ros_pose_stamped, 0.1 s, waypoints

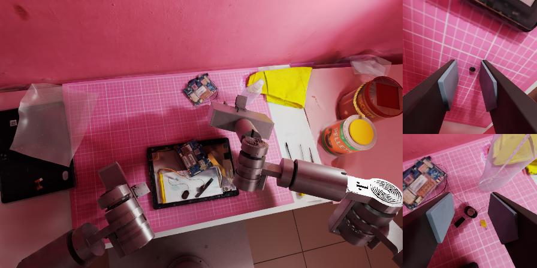R 535 -180 41, 54 -20 -82, -36 -93 0, 44. L 336 142 15, 0 1 -100, -94 -34 0, 27. Camera 317 78 743, 21 -21 -95, -18 -97 17
right_pose: {position: {x: 0.5354, y: -0.1802, z: 0.0414}, orientation: {x: 0.937, y: -0.175, z: 0.298, w: 0.053}}
right_gripper: {position: 0.0438}
left_pose: {position: {x: 0.3357, y: 0.1421, z: 0.0150}, orientation: {x: -0.817, y: 0.576, z: 0.002, w: 0.005}}
left_gripper: {position: 0.0270}

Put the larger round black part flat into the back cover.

right_pose: {position: {x: 0.5353, y: -0.1803, z: 0.0414}, orientation: {x: 0.938, y: -0.174, z: 0.296, w: 0.054}}
left_pose: {position: {x: 0.3330, y: 0.1399, z: 0.0110}, orientation: {x: -0.816, y: 0.578, z: 0.003, w: 0.000}}
left_gripper: {position: 0.0260}
